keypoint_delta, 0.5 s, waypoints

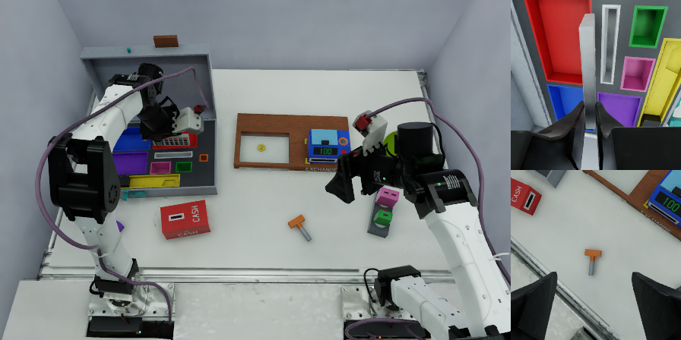R 193 719 384, -60 61 52, 77 24 60, 79. L -258 841 576, 19 97 18, 5 18 -98, 10. Camera 976, 0 87 49, 100 0 0

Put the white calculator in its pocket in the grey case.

R500500500497499497504502503 L496516494501499493502505474
